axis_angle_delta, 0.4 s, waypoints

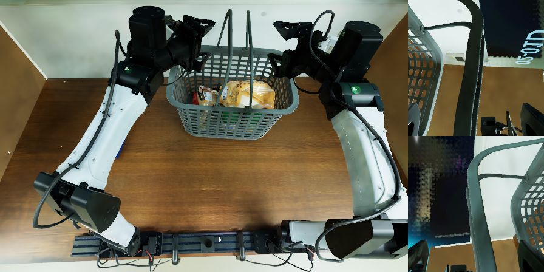R 449 -172 452, 86 49 -16, -15 -6 -99, 80. L 461 -2 449, 69 -70 -16, 13 -10 99, 80. Camera -18 27 802, 48 -2 -88, -2 -100 2

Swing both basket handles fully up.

right position: -0.2 -0.1 -0.1; rotation: 0.11 -0.93 -0.35 0.4; gripper: 8.0
left position: -0.2 0.2 0.1; rotation: 0.56 -0.68 0.46 0.7; gripper: 8.0
